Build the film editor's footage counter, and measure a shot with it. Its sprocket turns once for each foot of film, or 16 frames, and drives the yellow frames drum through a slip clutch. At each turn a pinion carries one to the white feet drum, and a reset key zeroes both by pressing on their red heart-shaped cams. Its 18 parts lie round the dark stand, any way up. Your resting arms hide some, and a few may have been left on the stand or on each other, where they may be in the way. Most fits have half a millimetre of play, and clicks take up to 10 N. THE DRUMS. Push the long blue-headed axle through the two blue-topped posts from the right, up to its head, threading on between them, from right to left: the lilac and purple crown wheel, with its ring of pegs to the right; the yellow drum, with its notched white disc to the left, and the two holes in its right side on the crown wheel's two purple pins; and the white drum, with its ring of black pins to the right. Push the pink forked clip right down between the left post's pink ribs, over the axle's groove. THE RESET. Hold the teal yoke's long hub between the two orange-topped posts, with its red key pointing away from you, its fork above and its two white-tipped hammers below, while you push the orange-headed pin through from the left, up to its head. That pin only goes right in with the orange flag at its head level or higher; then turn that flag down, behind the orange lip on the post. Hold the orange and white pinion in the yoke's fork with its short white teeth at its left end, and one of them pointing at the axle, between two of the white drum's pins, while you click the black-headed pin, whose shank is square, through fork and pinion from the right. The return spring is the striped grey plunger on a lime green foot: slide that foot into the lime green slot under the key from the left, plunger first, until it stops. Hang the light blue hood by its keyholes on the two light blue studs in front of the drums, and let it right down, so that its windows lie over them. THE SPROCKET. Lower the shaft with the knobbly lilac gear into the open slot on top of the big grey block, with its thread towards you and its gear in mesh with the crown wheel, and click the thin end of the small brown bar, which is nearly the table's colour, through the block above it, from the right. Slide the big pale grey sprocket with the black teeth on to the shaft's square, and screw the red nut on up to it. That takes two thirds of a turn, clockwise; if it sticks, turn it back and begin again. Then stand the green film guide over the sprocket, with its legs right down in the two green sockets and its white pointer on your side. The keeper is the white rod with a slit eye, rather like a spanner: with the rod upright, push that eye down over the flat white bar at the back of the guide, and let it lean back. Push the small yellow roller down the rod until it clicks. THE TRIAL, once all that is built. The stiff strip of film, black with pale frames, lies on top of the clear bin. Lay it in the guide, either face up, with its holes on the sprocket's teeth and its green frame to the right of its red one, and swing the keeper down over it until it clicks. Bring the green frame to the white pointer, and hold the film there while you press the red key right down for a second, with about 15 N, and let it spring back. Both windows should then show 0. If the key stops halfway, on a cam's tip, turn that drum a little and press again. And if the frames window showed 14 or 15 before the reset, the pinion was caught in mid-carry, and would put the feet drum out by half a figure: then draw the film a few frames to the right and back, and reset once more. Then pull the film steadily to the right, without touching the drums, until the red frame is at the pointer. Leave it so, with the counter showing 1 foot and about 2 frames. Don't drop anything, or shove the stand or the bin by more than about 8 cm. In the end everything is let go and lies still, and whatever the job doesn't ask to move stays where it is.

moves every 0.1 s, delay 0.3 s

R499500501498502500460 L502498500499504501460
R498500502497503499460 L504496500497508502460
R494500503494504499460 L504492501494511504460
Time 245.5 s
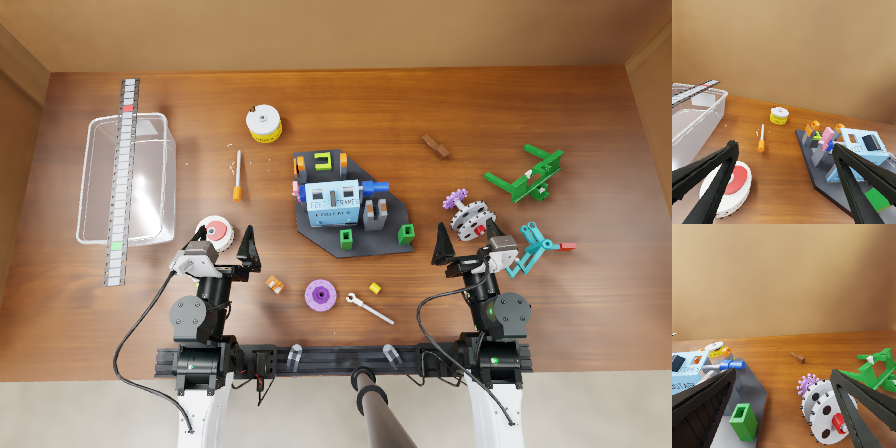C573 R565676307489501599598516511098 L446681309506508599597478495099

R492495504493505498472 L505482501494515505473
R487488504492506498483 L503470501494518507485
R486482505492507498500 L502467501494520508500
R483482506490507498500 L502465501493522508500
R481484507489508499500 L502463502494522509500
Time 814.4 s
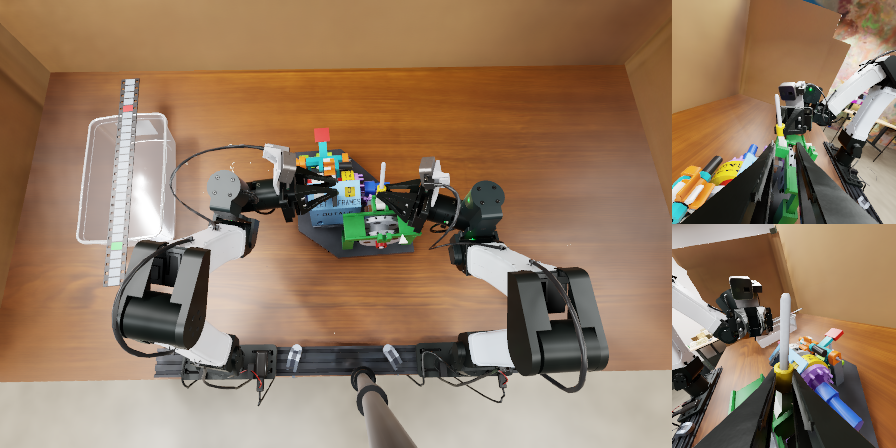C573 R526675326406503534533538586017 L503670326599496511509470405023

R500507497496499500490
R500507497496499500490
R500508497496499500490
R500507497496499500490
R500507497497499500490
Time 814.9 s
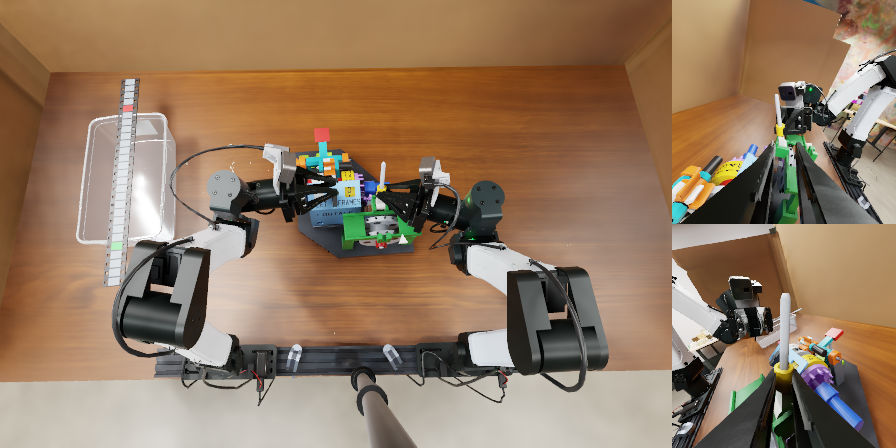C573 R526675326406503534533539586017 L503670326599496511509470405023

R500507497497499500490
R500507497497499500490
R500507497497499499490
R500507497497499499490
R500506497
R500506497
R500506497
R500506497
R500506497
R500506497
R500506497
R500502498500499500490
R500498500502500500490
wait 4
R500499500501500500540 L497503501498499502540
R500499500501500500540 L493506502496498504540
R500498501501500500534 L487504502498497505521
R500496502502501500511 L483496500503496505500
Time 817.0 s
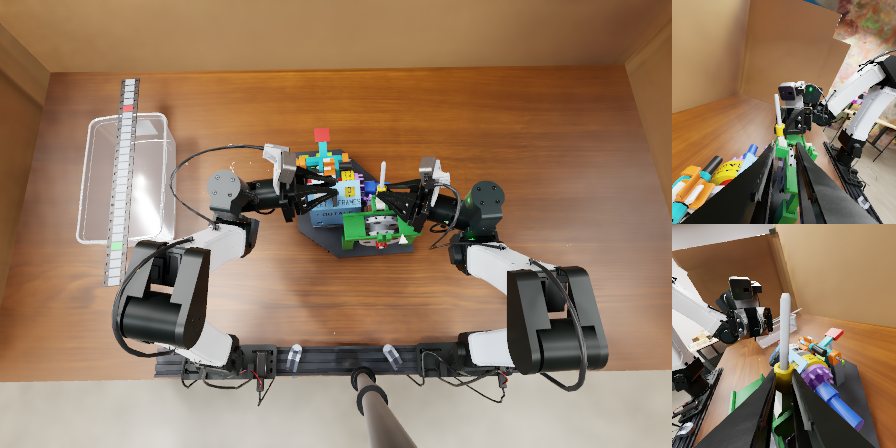C573 R526675326406503534533539586024 L503671326599497511509468406034

R510497498501500500505 L481493500506496505500
R520497493 L482492499507497505500
R527497491499501500500 L483491500508498505500
R528496487497501500500 L484488501509498506500
R521488491495505501500 L484484503511498506500
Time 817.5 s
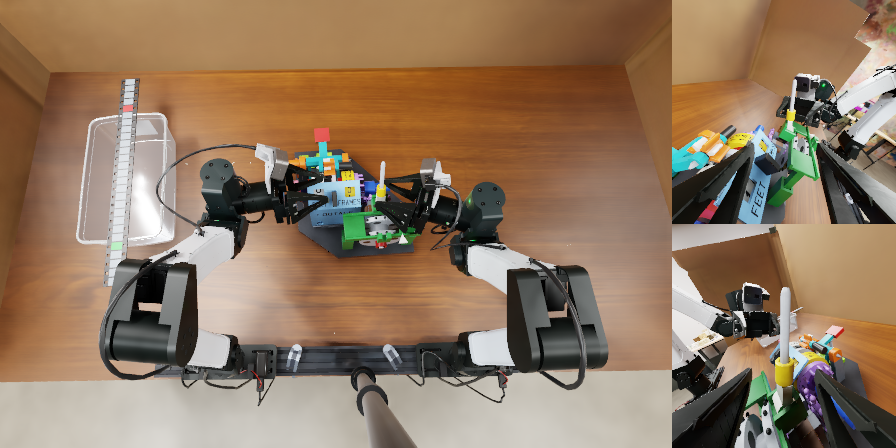C573 R527676325406503534533540585065 L496677327598506517518453413066

R515482494494508501500 L484481504513498506500
R508480495490511501500 L484482506513498506500
R506480498487515501500 L483484506511498506500
R507480501487518501500 L482485507511497507500
R507481503487519501500 L480485507511497508500
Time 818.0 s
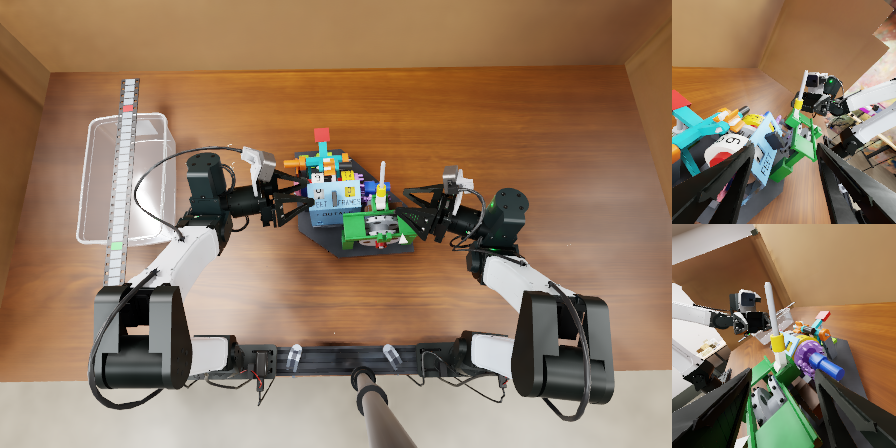C573 R537678321408508539537555575065 L489679326596515521526448419066

R507482503485519501500 L478486508510496509500
R506482503485518501500 L476487509510496510500
R506478504487518501500 L472490510508495512500
R507472507489519501500 L468492512507495514500
R507468508491518501500 L462496514505494516500
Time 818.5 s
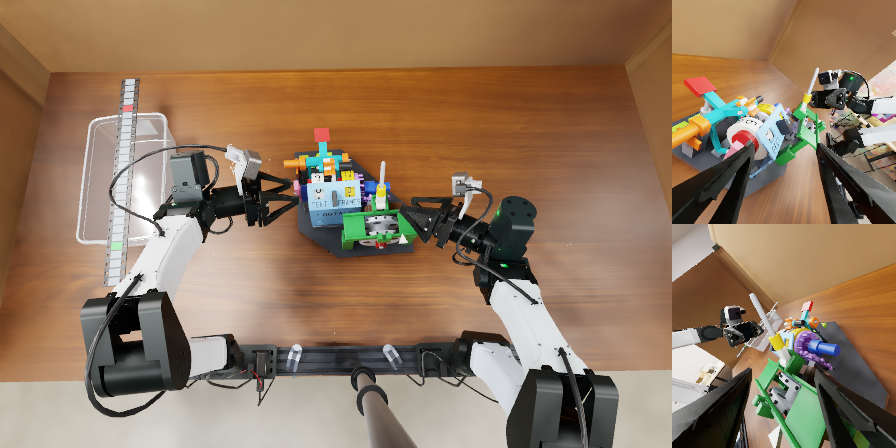C573 R539677318418522553549575544065 L479680326593525526536444426066

R508467508492518501500 L458501516503493517500
R506470508496514500500 L466502514503495515500
R506470507496514500500 L465502513501495515500
R505471505494514501500 L462502513498494515500
R505470505497513501500 L464502513499494514500
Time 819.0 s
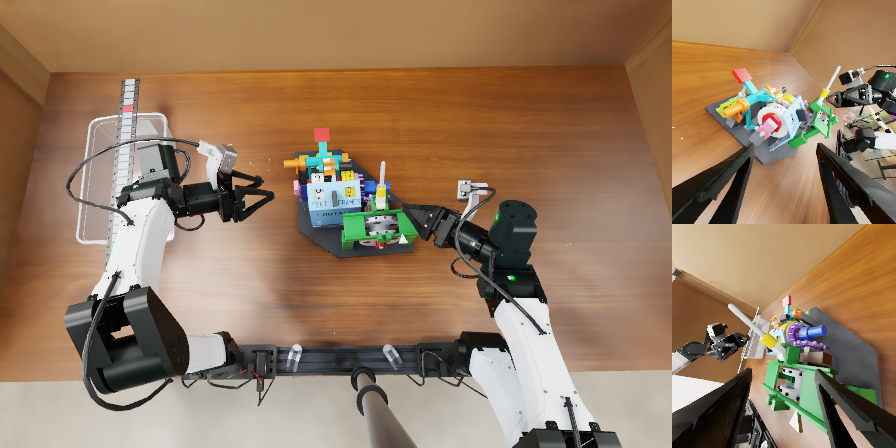C573 R541675316429536561554583514065 L464680328584542534553446434066

R505469506497513501500 L462503513498493514500
R506471504495514501500 L460503511495492515500
R505471504496512501500 L463502510495493513500
R505470504496513501500 L461503510494492514500
R505470504495514501500 L458504510493492514500
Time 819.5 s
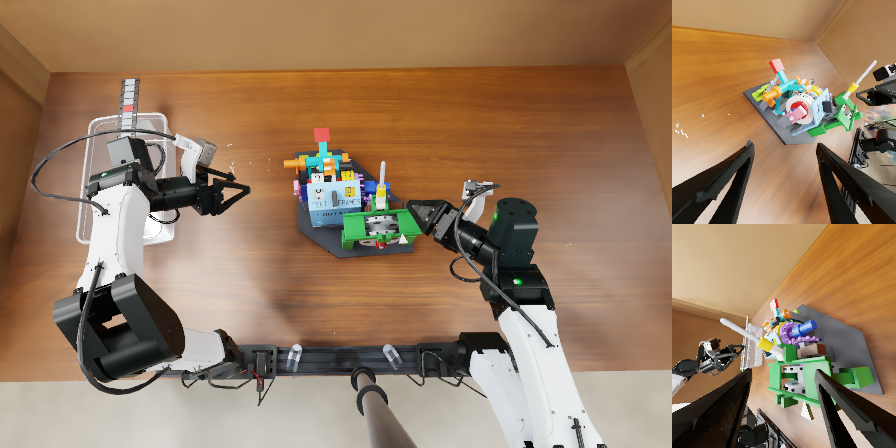C573 R543674315437546563555583493065 L451682331574556537566450444066

R504471504497513501500 L462503510494492513500
R505472505496514502500 L460503510493492513500
R506474503494514502500 L458504508491491513500
R505475504495513502500 L462503508492491512500
R505475504495513502500 L460504508491490513500
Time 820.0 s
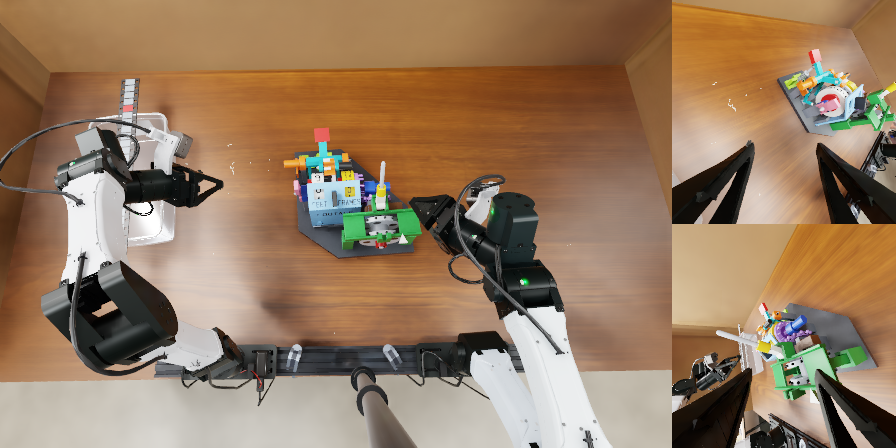C573 R544671314446557562552581472065 L435684333560571538579457457066

R505477503493514502500 L458503508490490513500
R504476504495512501500 L461503507491490511500
R504476505495513502500 L459504506491490512500
R504477503494514502500 L457504506490489513500
R504478503495512502500 L461503506491490512500
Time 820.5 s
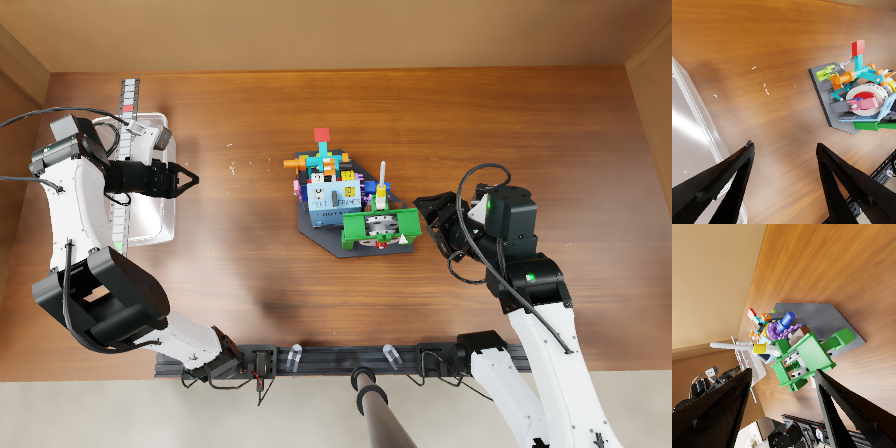C573 R545670311454568557544573448065 L418687336542584535590467473066

R504478504495513502500 L459504505490489513500
R504479503494514502500 L456504505489489513500
R503479503495512501500 L461503505491490512500
R503479504495513502500 L458504505491489513500
R503480504494513502500 L458503504490489513500
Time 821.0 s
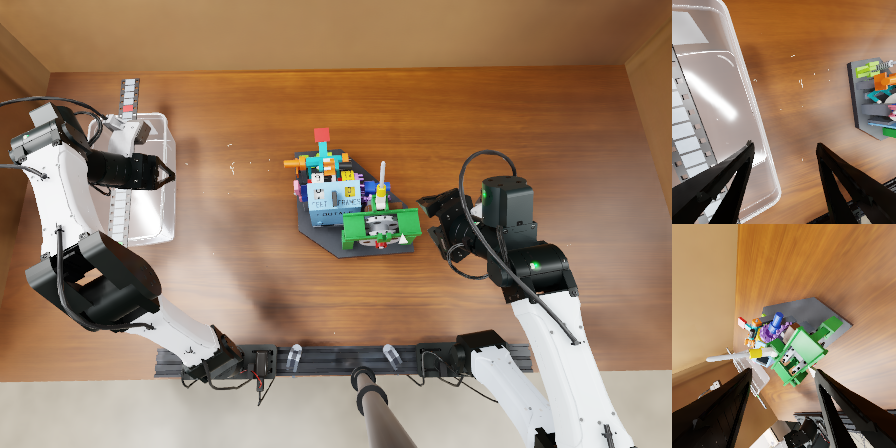C573 R546669310460577549535563430065 L403688337525593527597477488066

R503481504495512502500 L461502505491490512500
R503481504495512501500 L464503504492491511500
R503481503496511501500 L469502503493492509500
R502481504497511501500 L473501503495493508500
R501482504499509501500 L478501503496494507500
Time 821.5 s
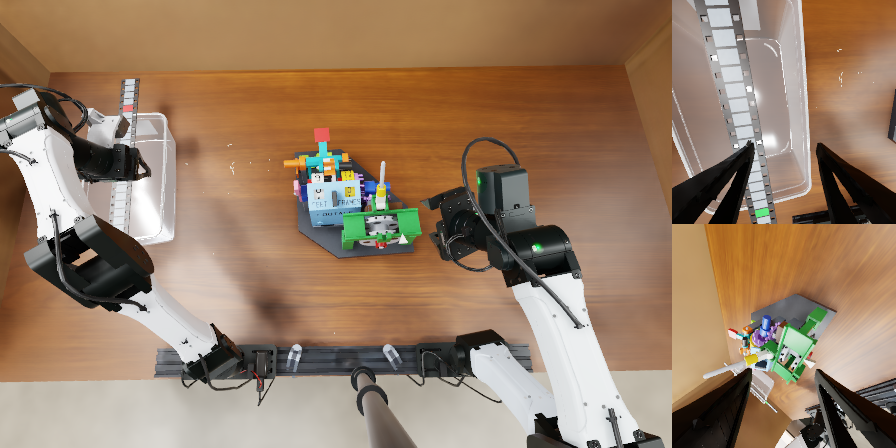C573 R547669308465584541524550417065 L390690339510598519599490500066

R502483504498509501500 L482500504497495506500
R502484503497509501500 L484499504498496505500
R502484504497509501500 L486499505498497504500
R503484505498509501500 L487500504498497504500
R504484505495512501500 L490500503499497503500
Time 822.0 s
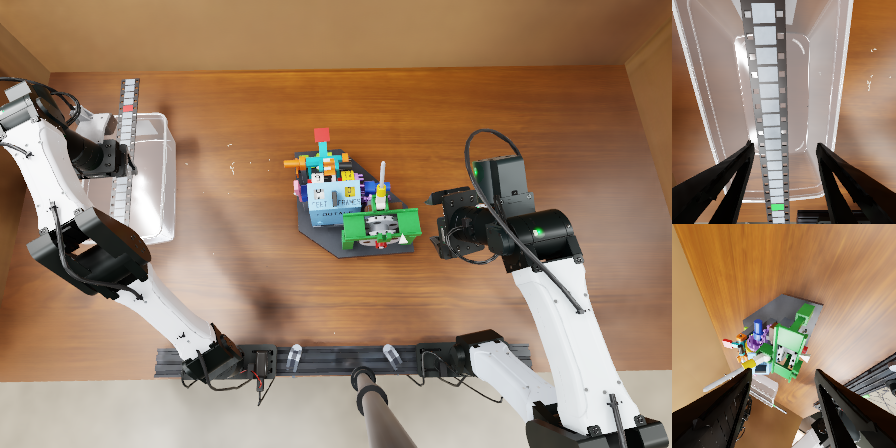C573 R548668307468589533514539409065 L382691340501599514600498507066

R504485503492514501500 L493500501499498502500
R504485505492515502500 L495499501
R505486506493514502500 L496499501
R504486508496512501500 L496499501
R503486509498510501500 L496499501
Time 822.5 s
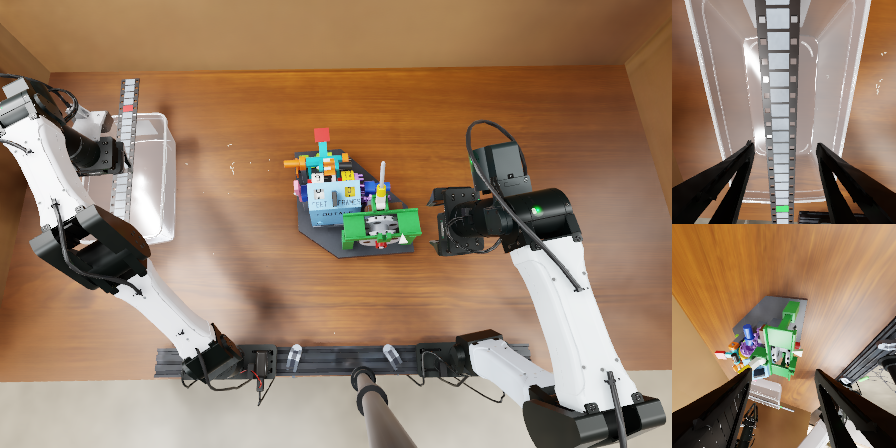C573 R548668305470593520503522403065 L379691341499599512600500509066

R503486508502507501500 L497500501
R503486507504505500500 L498500500
R502486506505503500500
R501486506505502500500
R501486506505502500500
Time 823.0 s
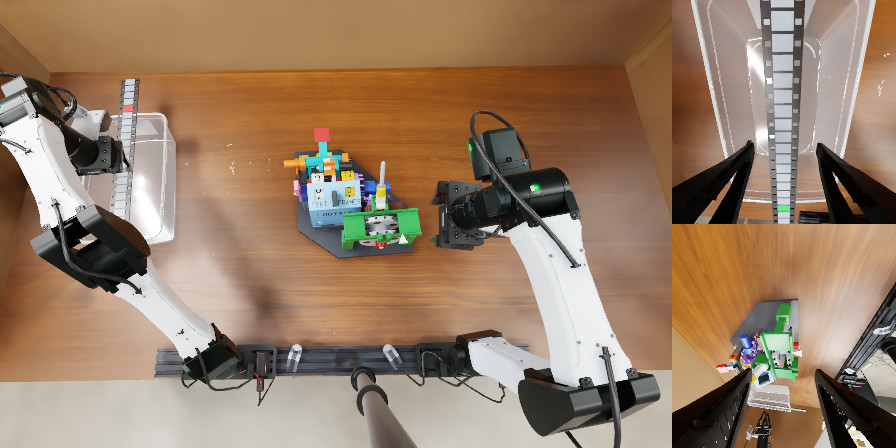C573 R549668306472595513492512401065 L378691341498599512600501509066

R501489504504501500500
R501494502
R501497501
R501497500
R501498500
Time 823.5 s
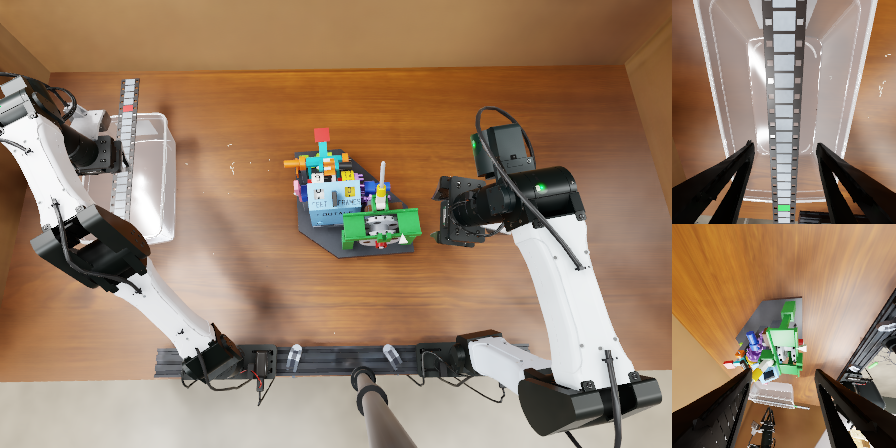C573 R549665307471594517490514402065 L378690341498599512600501510066

R501498500
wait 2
L499508506501500501500
L498515511
L499519511501500501500
L503524506
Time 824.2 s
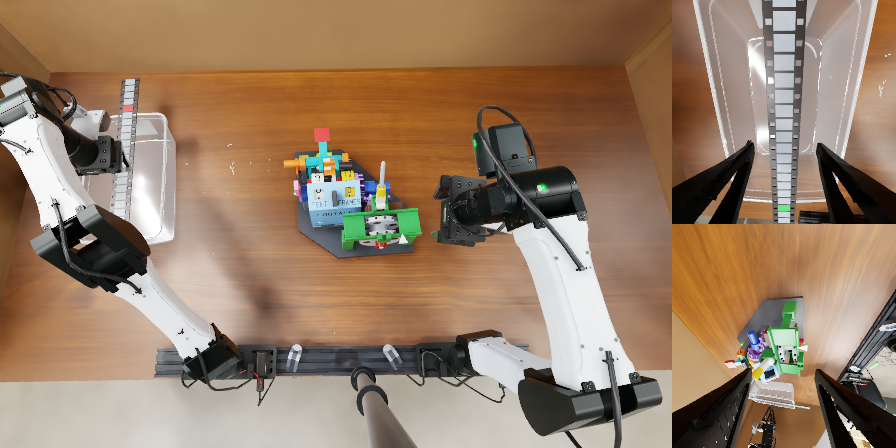C573 R549665307471594517490515402065 L378690341497599513600501510066

L504523503497501498500
L505521502497501498500
L505519503
L505517501
L507517500497501498500
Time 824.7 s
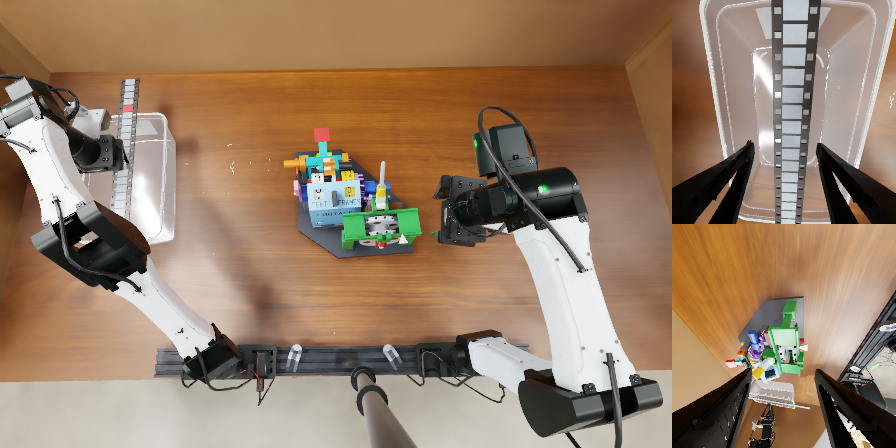C573 R549664307471594518490515402065 L376695345495599515599503511066

L508518498497501498500
L508517499497501498500
L508515498497501498500
L507510499
L507509499
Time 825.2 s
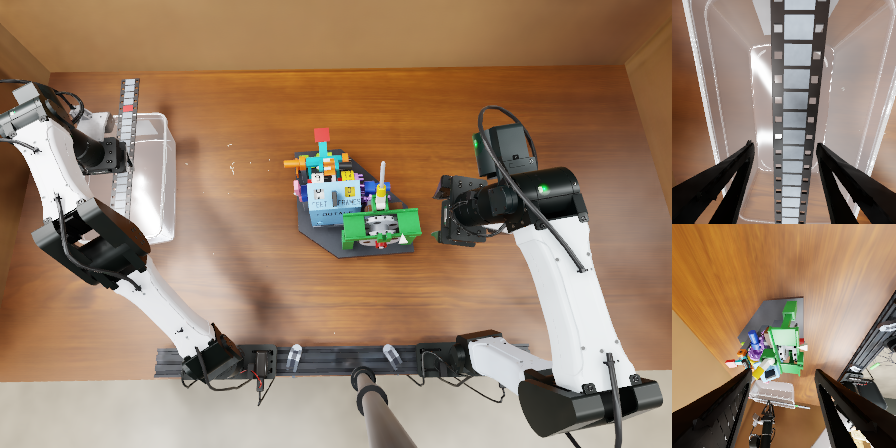C573 R549664307471594518490515402065 L375699345496599514599502511066

L507509499
L507509500
L507509500
L507506500
L505504501
L503502501
hold
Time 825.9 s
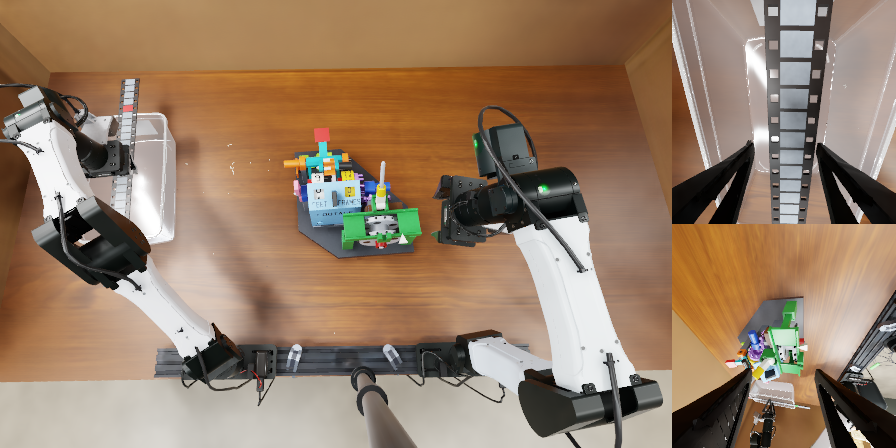C573 R549664307471594518490515402065 L376701345497599513599502511066

hold
hold
L500499500500500500494
L500499500500500500494
L500499500500500500488
L500499500500500500488
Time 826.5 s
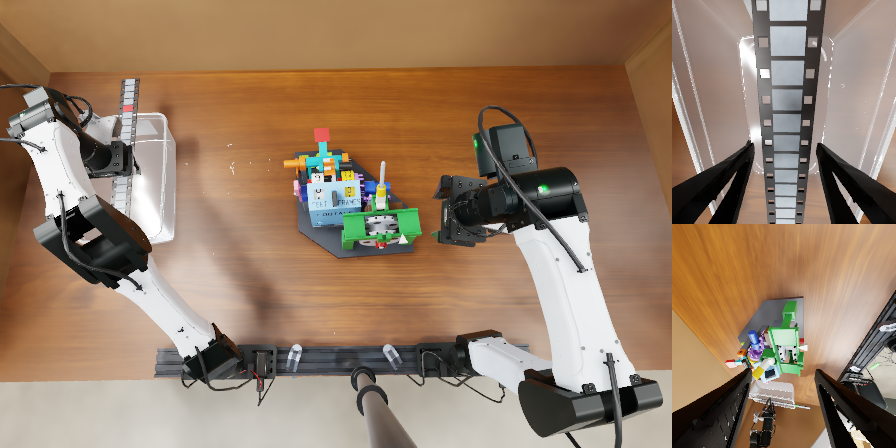C573 R549664307471594518490515402065 L377702345498599512599501510064

L500499500500500500488
L500499500500500500488
L500499500500500500488
L500499500500500500488
L500499500500500500494
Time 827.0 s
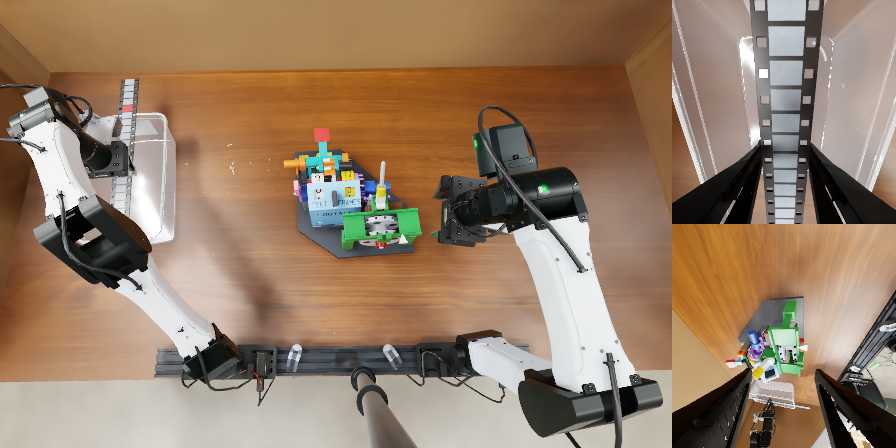C573 R549664307471594518490515402065 L377702345498599512599501510045

L500499500500500500494
L500499500500500500494
L500499500500500500504
hold
hold
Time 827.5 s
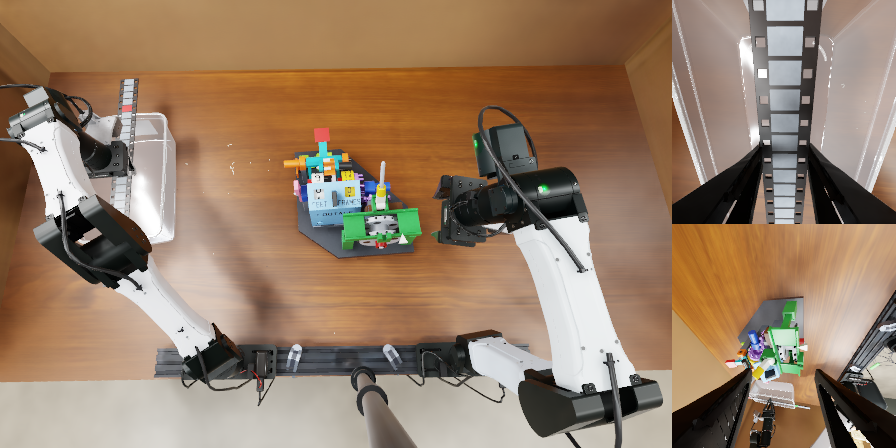C573 R549664307471594518490515402065 L377702345498599512599501510044

L500489495
L501478489499499499500
L505468488500496500500
L506461492504494502500
L515458494506488503500
L526453493507484503500
L533455491506483502500
L537462489504482501500
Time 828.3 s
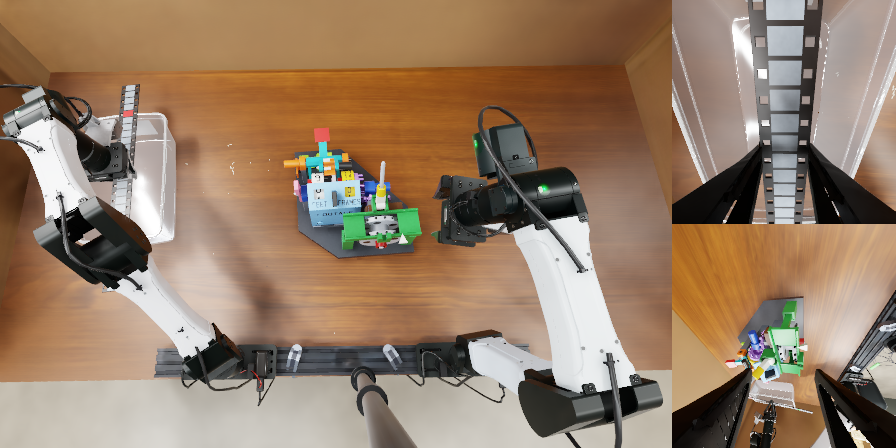C573 R549664307471594518490515402065 L380698341500600507599499515044

L537470486503480500500
L539473484502479499500
L527477488503484500500
L527476488503483500500
L530477486503482500500
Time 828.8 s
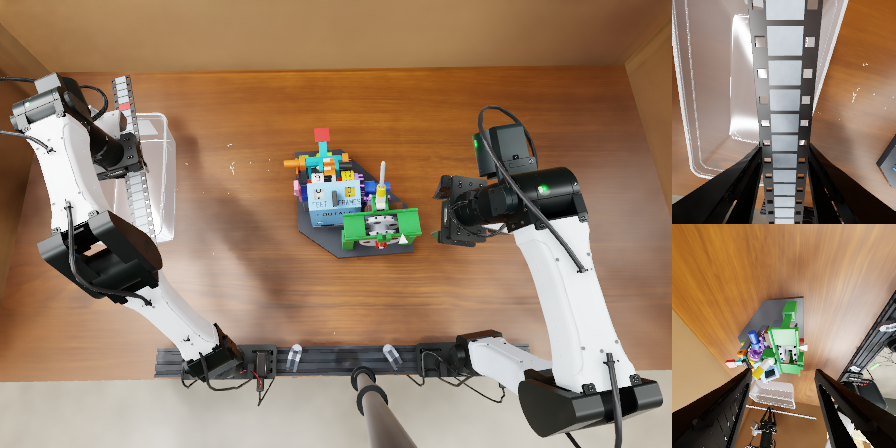C573 R549664307471594518490515402065 L396687337498600509594498534044

L538476484503481500500
L527479488503485500500
L526480487503484500500
L529483486503482500500
L537483484502481500500
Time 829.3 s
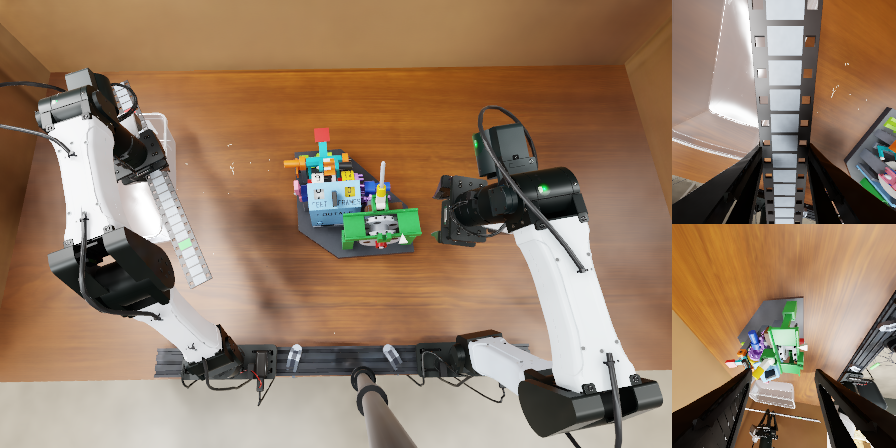C573 R549664307471594518490515402065 L409682334498600509587497549044

L540481484503479500500
L539483484504477500500
L536487484503477499500
L536490483503477499500
L537492483503477499500
